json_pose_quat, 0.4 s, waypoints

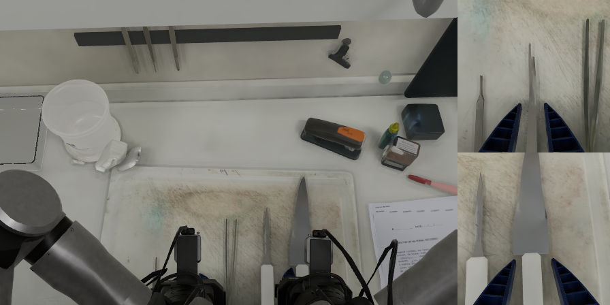R 255 -136 26, 51 -3 -86, -8 -100 -1, 43. L 254 74 24, 45 1 -89, 2 -100 0, 28. Camera 124 9 881, 41 -1 -91, -4 -100 0
{"right": {"position": [0.255, -0.136, 0.026], "rotation": [0.007, 0.964, -0.038, 0.264], "gripper": 0.043}, "left": {"position": [0.254, 0.074, 0.024], "rotation": [0.004, -0.973, -0.009, -0.233], "gripper": 0.028}}

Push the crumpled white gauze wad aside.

{"right": {"position": [0.270, -0.173, 0.099], "rotation": [-0.007, 0.977, -0.101, 0.187], "gripper": 0.044}, "left": {"position": [0.269, 0.114, 0.097], "rotation": [-0.011, -0.984, -0.074, -0.164], "gripper": 0.029}}
